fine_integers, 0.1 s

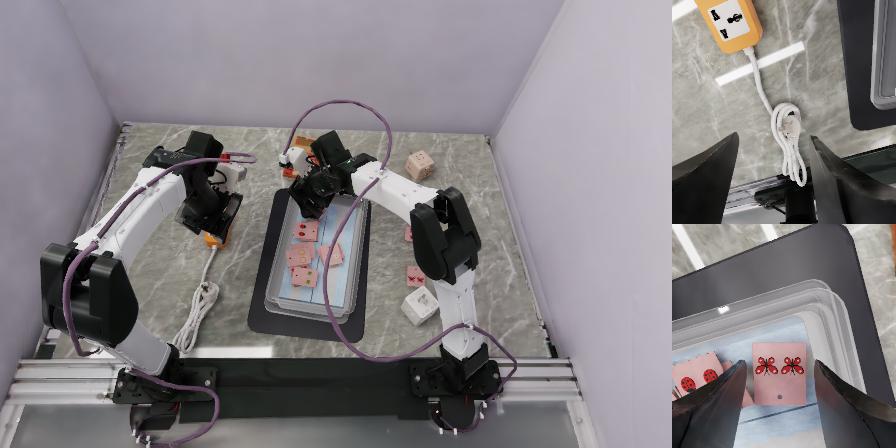R 411 15 86, 28 55 -79, 89 -45 0, 53. L 287 224 152, 23 -10 -97, -42 -91 0, 57. Camera -185 21 933, 53 -7 -84, -4 -100 7
41132,1479,8598,-22843,-14027,-7912,5283,28747,22438,15245,29926,-6596,3796,5679

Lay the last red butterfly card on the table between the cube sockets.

41176,1523,7814,-22969,-14138,-7863,5170,28750,22444,15265,29925,-6597,3796,5590
